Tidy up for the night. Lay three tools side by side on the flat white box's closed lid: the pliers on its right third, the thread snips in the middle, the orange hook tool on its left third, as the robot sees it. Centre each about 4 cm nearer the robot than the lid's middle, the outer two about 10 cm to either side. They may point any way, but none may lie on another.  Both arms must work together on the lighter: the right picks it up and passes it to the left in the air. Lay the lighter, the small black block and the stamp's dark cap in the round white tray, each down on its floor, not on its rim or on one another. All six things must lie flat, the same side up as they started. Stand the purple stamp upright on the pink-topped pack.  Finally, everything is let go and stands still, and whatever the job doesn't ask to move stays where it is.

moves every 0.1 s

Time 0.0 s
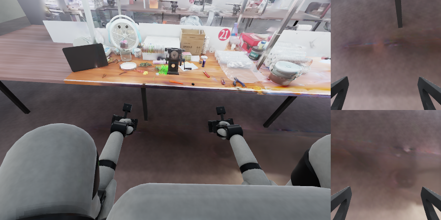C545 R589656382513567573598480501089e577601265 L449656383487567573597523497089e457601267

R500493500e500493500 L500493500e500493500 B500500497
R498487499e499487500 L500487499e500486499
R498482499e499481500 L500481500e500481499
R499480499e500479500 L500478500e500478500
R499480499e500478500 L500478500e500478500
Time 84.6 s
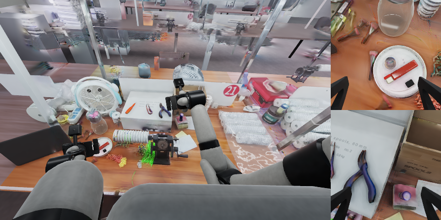C546 R521623385481570569596499528089e552602277 L414650335482569570597501525089e458608226

hold
hold
hold
hold
hold
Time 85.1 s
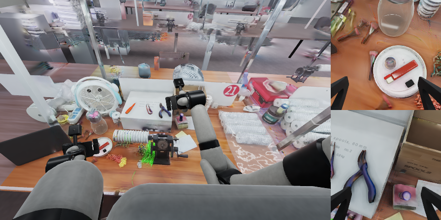C546 R521623385481570569596499528089e552602277 L414650335482569570597501525089e458608226

done
